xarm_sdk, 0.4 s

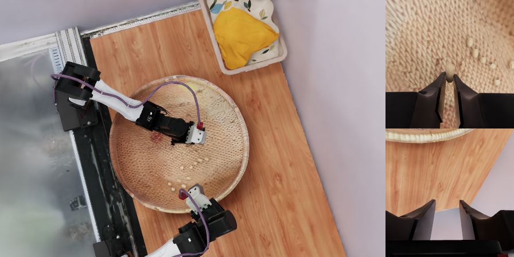R 372 -243 228, 40 24 -88, 84 29 46, 36. L 355 38 81, 64 -44 -63, -52 -85 7, 12. Camera 282 -125 1493, 6 14 -99, 96 -28 2
right.set_servo_cartesian([372.1, -242.5, 227.9, 152.5, -4.9, 111.5])
right.set_gripper_position(348)
left.set_servo_cartesian([355.2, 37.8, 80.6, 174.1, -50.7, -26.8])
left.set_gripper_position(115)

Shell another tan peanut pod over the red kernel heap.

right.set_servo_cartesian([340.5, -115.3, 234.6, 149.9, -2.7, 124.5])
right.set_gripper_position(347)
left.set_servo_cartesian([323.0, 40.0, 187.4, 166.2, -76.6, -38.0])
left.set_gripper_position(69)
